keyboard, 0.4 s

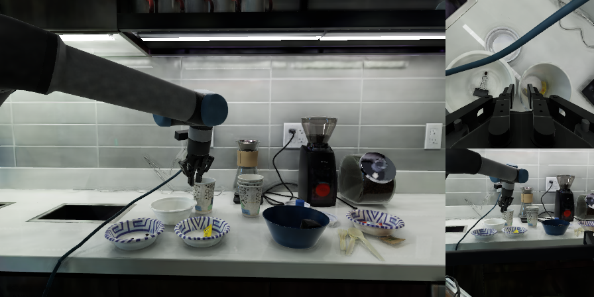R -95 196 848, -14 95 28, 75 -8 66, 21. Camera 319, 0 10 99, 100 0 0

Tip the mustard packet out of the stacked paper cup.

> a1 f15 w1
